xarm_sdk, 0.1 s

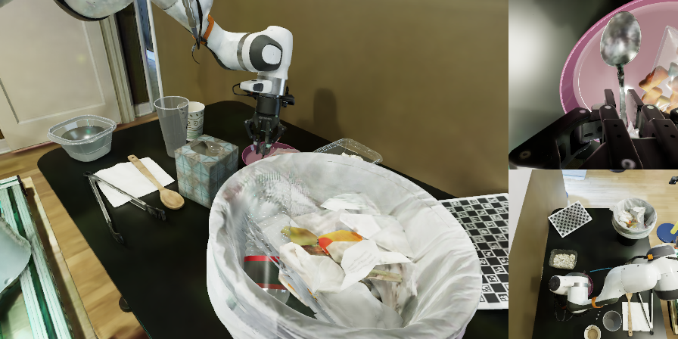R 671 92 35, -27 -17 -95, 49 -87 2, 15. Camera 126 -487 498, 55 62 -56, 76 -64 5
arm.set_servo_cartesian([670.9, 92.2, 34.7, 179.1, 18.6, 29.0])
arm.set_gripper_position(147)

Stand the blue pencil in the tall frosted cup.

arm.set_servo_cartesian([663.4, 82.4, 83.1, 179.3, 16.8, 28.4])
arm.set_gripper_position(145)
